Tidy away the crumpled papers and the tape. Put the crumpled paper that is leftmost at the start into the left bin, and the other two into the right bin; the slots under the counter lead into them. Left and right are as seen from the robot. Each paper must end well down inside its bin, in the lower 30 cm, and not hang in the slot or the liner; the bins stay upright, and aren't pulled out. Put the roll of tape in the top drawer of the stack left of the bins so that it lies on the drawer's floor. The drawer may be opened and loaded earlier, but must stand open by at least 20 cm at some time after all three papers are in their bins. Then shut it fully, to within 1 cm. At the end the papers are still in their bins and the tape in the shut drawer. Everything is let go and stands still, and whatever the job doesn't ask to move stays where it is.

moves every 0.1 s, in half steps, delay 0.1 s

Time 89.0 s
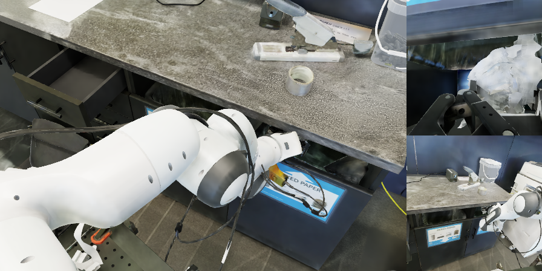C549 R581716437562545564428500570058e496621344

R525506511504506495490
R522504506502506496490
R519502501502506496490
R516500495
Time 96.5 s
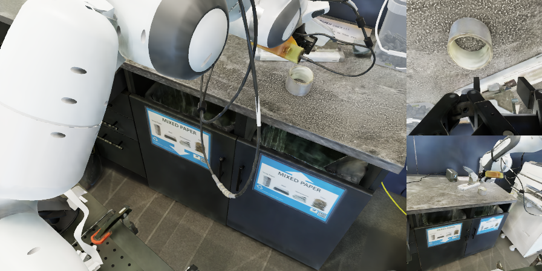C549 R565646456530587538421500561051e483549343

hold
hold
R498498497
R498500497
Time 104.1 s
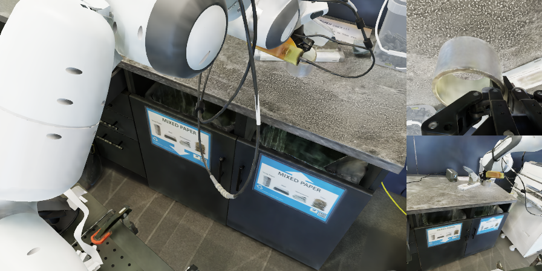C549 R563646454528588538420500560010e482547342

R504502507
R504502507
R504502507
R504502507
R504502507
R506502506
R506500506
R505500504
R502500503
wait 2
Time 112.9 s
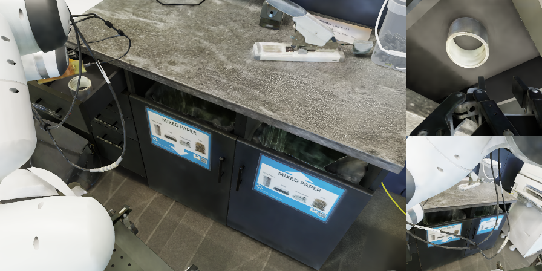C549 R381680475482588544408501460040e424561361

R515484461
R513488471
R510488478
R510490478
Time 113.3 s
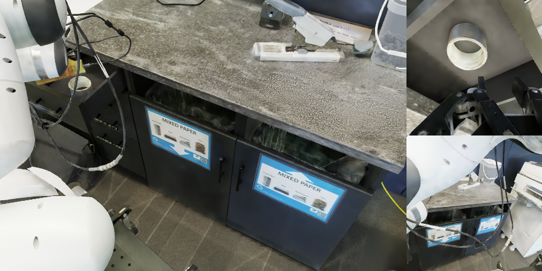C549 R382679473481587545408501460040e425558359

R507496480
R504502484
R501504490
R501506497
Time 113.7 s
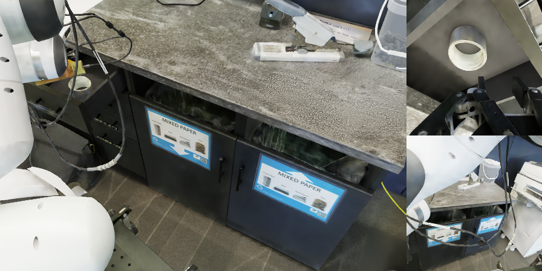C549 R383678470482588544408500462040e425555358

R499504503
R499502505
R499502505
R499502505
R499502505
R499502505
R499502505
R499502505
R499502505
R499502505
R499502505
R499502505
R499502505
R499504503
R499504503
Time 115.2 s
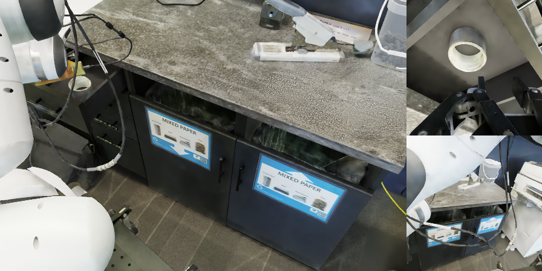C549 R383678470482588545408500462040e425555358

R499504503
hold
hold
hold
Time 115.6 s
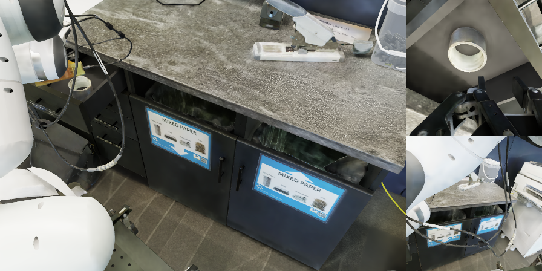C549 R383678471482588545408500462040e425556358

hold
hold
R503500468499498498460
R505500437497496499460
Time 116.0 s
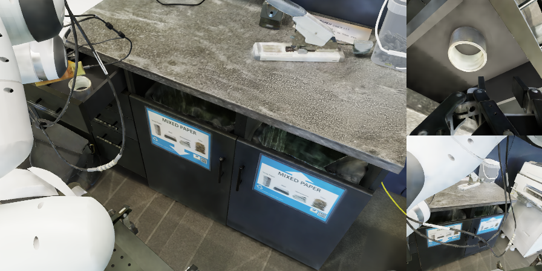C549 R383678471482588545408500462038e425555358

R509500407496494498462
R511494411496494498472
R513486398496492498482
R515480390496492498491
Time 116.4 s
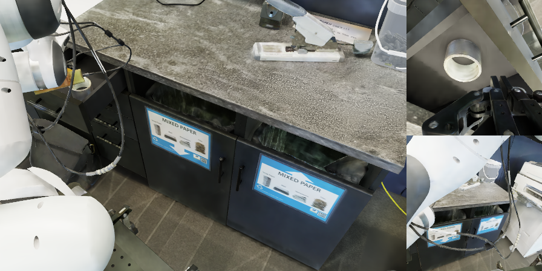C549 R383681463481588543408500461000e425553357

R515480378494490497500
R512480394495490499500
R510498397496490498500
R512516401496490498500
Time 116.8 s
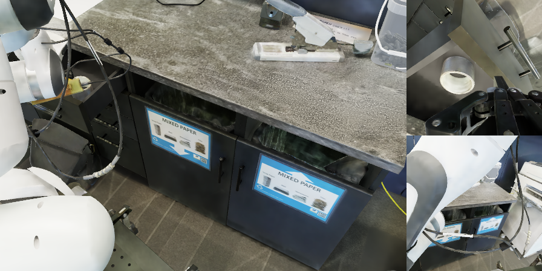C549 R384681451481589541409500459000e425548354

R512528405496490498500
R510548425498490497500
R507562448499490498500
R503564466502490499500
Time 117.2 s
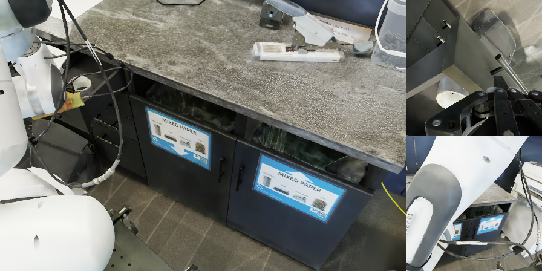C549 R386688441482590539409499459000e425548354

R504578479502492499500
R505586488502492499500
R503576498503492498500
R504556514504492500500
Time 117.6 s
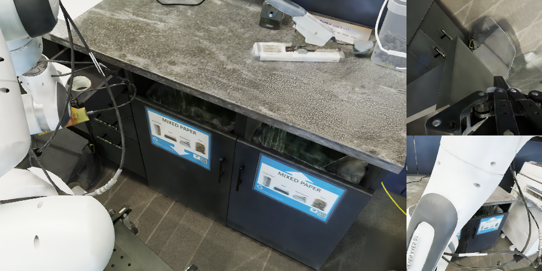C549 R388700438482591538409499458000e424555358

R505536525504492500500
R505518529503492501500
R506508531503492501500
R513504534503494501500
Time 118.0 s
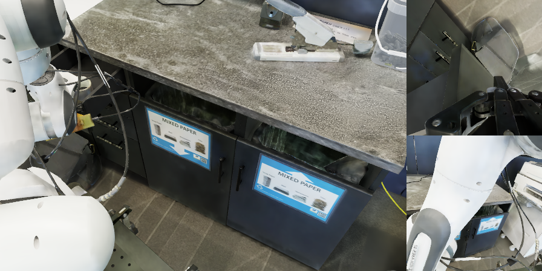C549 R389705442482590540409500459000e424561361

R514504536505496501500
R520504551508500502500
R526502566511504503500
R537500585516510504500
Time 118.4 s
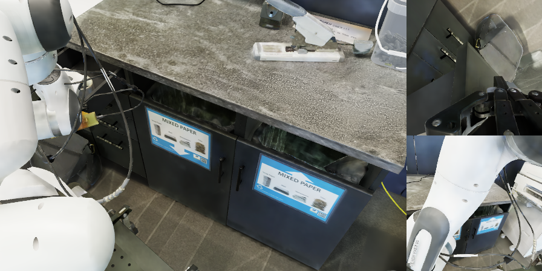C549 R392706446483589541408500460000e426564362

R545500598522516506500
R540500590522516506500
R541500592522518506500
R542500593523520508500
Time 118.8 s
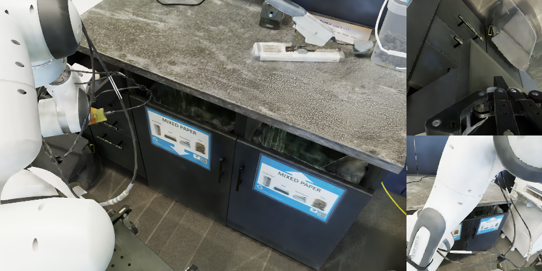C549 R398706457485585550406502467000e427569365

R536500583520518507500
R541500587522520506500
R547502593522522506500
R541502583519520505500
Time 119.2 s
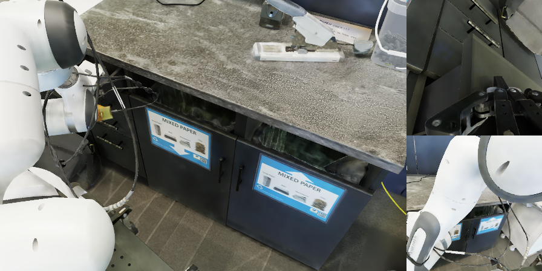C549 R403706468488580558403502476000e427576367

R545502590522522506500
R548502595523524508500
R544502583522522506500
R547502589522522506500
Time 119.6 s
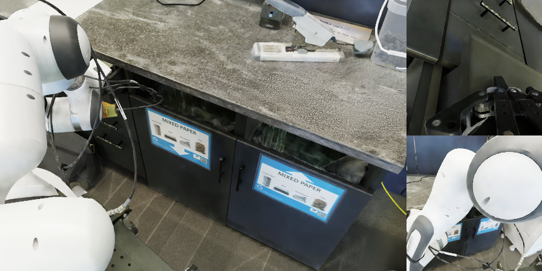C549 R409706479492575566401501487000e426584368

R550502594524522505500
R544500581521518504500
R540500574515512503500
R537500564511508503500
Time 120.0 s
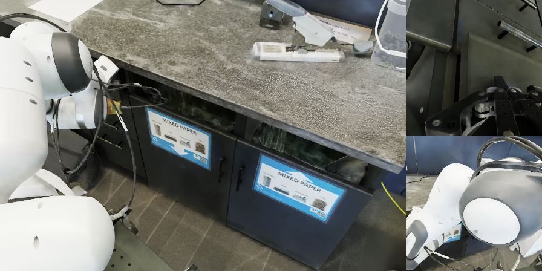C549 R414707489497569572400501495000e425592368

R536500562506506503500
R536500562
R534500550
R528500537
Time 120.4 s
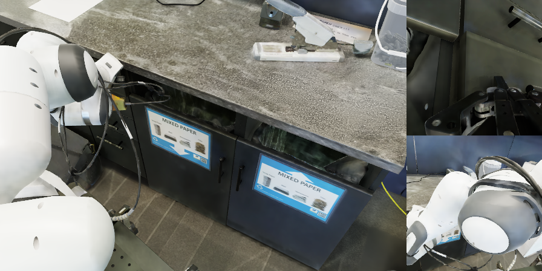C549 R417707495498568574400500497000e426598369

R523500524
R520500518
R519480493
R518462467
